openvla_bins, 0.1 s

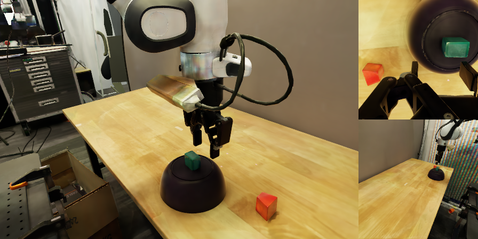R 60 64 515, 7 90 43, -53 -33 78, 56. Camera 409, -6 -90 -43

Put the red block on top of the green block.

137 130 123 128 125 127 173
